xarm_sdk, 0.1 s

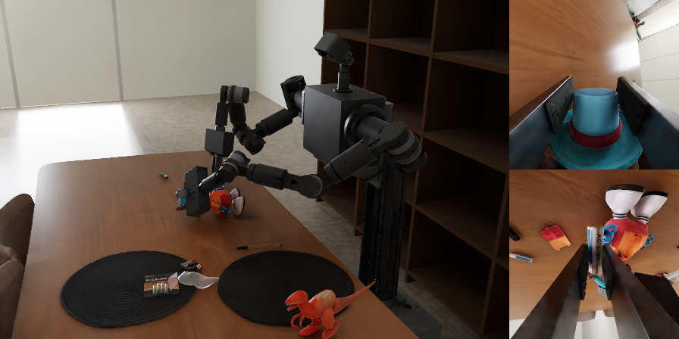R 441 -154 141, 18 18 -97, -18 97 14, 13. L 598 -77 75, 37 -74 -56, -14 -65 75, 45. Camera 946 1679 845, -32 -88 -34, -94 34 0
right.set_servo_cartesian([440.6, -154.4, 141.5, 171.5, 11.9, -171.3])
right.set_gripper_position(130)
left.set_servo_cartesian([598.1, -77.3, 74.8, 126.9, -20.2, 12.0])
left.set_gripper_position(444)

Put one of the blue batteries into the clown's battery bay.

right.set_servo_cartesian([450.2, -107.7, 139.2, 169.0, 12.1, -179.8])
right.set_gripper_position(60)
left.set_gripper_position(375)
